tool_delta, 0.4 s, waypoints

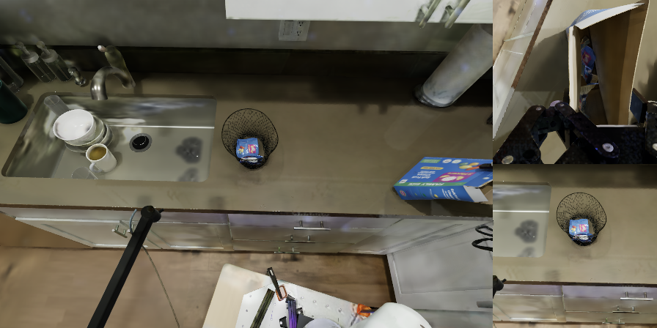R 623 617 283, -33 85 42, -36 -52 77, 69. Camera 813, 0 88 47, 100 0 0

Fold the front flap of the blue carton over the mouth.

R499501499501500500501
